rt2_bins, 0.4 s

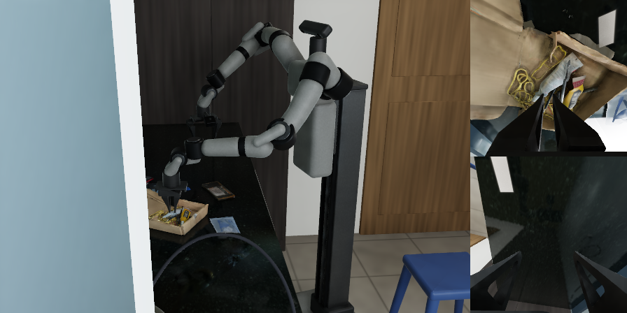R 292 -381 128, -3 0 -100, 100 0 -3, 90. L 552 75 37, 1 0 -100, -93 36 -1, 14. Camera 935 1691 827, -33 -88 -34, -94 35 0

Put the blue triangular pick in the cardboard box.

0 128 128 128 128 128 128 2 106 88 146 128 129 96 129
